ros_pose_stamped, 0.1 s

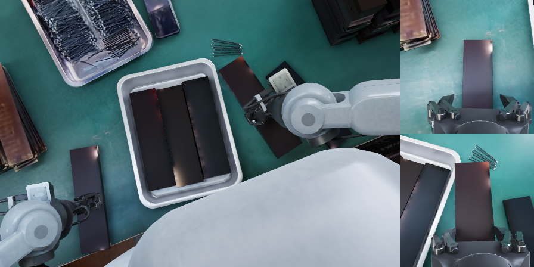R 281 -238 94, 29 4 -96, 21 -98 2, 72. L 230 258 88, 22 -4 -98, -18 -98 0, 88. Camera 119 -13 1048, 16 -6 -99, -36 -93 0
right_pose: {position: {x: 0.2809, y: -0.2382, z: 0.0942}, orientation: {x: -0.984, y: -0.103, z: -0.147, w: 0.007}}
right_gripper: {position: 0.0719}
left_pose: {position: {x: 0.2305, y: 0.2575, z: 0.0878}, orientation: {x: 0.990, y: -0.091, z: 0.110, w: 0.011}}
left_gripper: {position: 0.0882}

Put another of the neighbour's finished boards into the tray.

right_pose: {position: {x: 0.2845, y: -0.1675, z: 0.0919}, orientation: {x: -0.986, y: -0.072, z: -0.147, w: 0.012}}
right_gripper: {position: 0.0576}
left_pose: {position: {x: 0.2288, y: 0.2573, z: 0.0875}, orientation: {x: 0.990, y: -0.091, z: 0.109, w: 0.012}}
left_gripper: {position: 0.0891}
